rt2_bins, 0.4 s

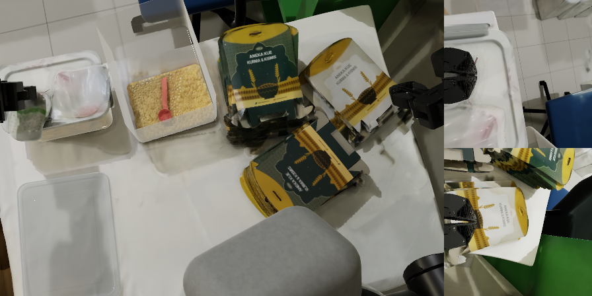R 397 -407 161, 56 17 -81, 29 -96 0, 0. L 587 370 137, 39 -8 -92, -21 -98 0, 0. Camera 147 35 1136, 21 -5 -98, -23 -97 0

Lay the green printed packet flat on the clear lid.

0 128 128 128 128 128 128 255 120 129 148 127 128 129 255
